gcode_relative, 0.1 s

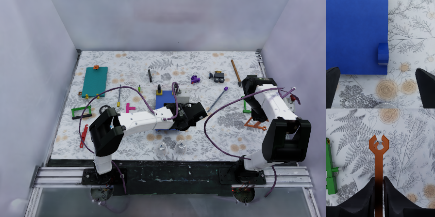R 219 -406 127, -13 -70 -71, -98 21 -3, 8. L 238 -28 106, 69 1 -72, -1 -100 -2, 86. Camera -194 36 937, 50 1 -86, 0 -100 -1

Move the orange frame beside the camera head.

T1 G91 G1 X7.8 Y8.9 Z8.4 A0.5 B-0.9 C1.1 S0.0
T2 G91 G1 X0.7 Y8.4 Z2.7 A-1.1 B1.6 C1.9 S88.1
